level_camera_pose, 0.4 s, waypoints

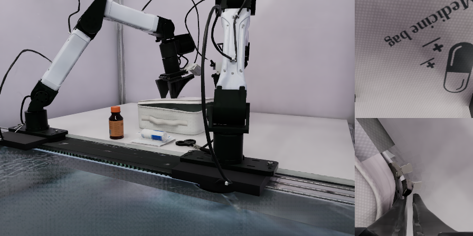R 163 157 1084, -29 70 66, 92 1 39, 0. L -28 130 1068, 21 97 10, 43 0 -90, 85. Camera 237, 0 19 98, 100 0 0
R541539521471570566592501539000 L493533517521597510543500410085

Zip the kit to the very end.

R540539522469569565591502541000 L490536516516598508542500409086
